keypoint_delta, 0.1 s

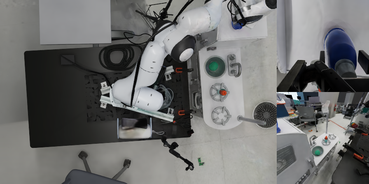R 644 1574 395, 0 100 0, 98 0 19, 58. Camera 2029, 5 100 0, 100 -5 0

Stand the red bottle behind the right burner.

R500497500486500497514500503
